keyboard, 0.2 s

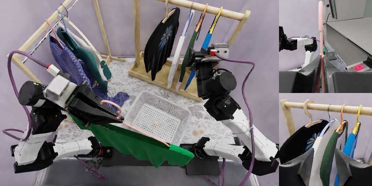R 219 424 456, 0 -30 95, 100 2 1, 42. L -59 351 145, 88 -32 -35, -36 3 -93, 5. Camera 961, -1 85 52, 100 1 0

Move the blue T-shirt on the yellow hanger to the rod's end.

R> d12 f13 w11 k2 e9 L> x5
